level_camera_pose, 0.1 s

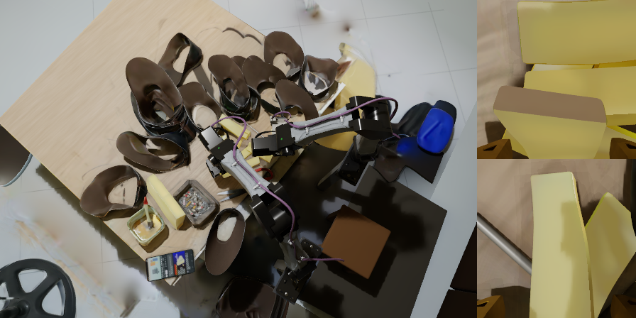R 138 1225 376, -2 96 29, 100 0 5, 56. L -53 1222 301, -5 100 7, 89 1 45, 50. Camera 1251, 0 97 26, 100 0 0
R534806344498596529600500505056 L487806325495600507589501545050

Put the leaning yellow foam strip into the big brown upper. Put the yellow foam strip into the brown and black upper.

R534806344498596529600500505053 L487805325495600507589501545047
